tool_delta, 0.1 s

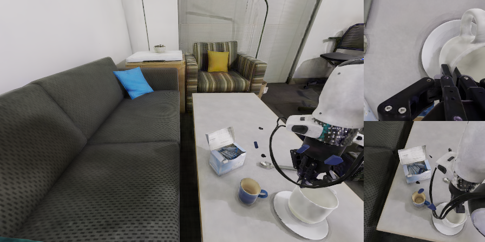R 358 404 266, 2 100 -8, 13 -9 -99, 7. Camera 511, -1 55 84, 100 2 0

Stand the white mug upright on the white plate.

R494492518501499499493
